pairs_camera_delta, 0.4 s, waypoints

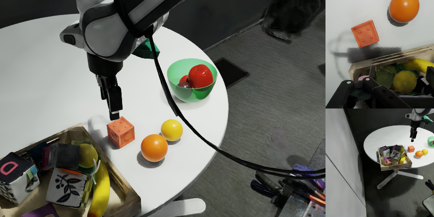R -123 -3 951, 0 76 65, 35 61 -71, 76. Camera 824, 0 -74 -68

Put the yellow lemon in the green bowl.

position x=-65 y=+60 z=-22 rotation rx=-0.9 ry=-4.4 rz=-4.9 grip=+1
